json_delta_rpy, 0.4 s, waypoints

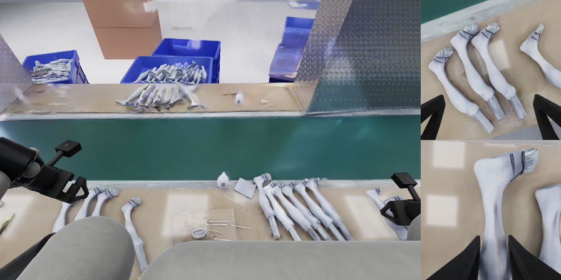R 358 -503 58, 41 3 -91, 7 -100 0, 28. L 365 450 179, 25 -7 -96, -30 -95 -1, 89. Base. Camera 64 61 693, 69 0 -72, 0 -100 0

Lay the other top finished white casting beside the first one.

{"right": {"position": {"x": 3.1, "y": 0.6, "z": -19.1}, "rotation": {"roll": 0.2, "pitch": -0.4, "yaw": 0.3}, "grip": 0.00}, "left": {"position": {"x": -0.2, "y": 0.0, "z": -0.3}, "rotation": {"roll": 0.1, "pitch": 0.0, "yaw": 0.0}}}
